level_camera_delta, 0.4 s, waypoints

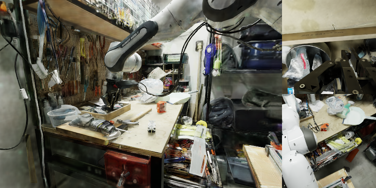R -170 207 725, -17 98 10, -51 0 -86, 14. Camera 252, 0 17 99, 100 1 0

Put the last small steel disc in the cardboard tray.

R492511502500502501486
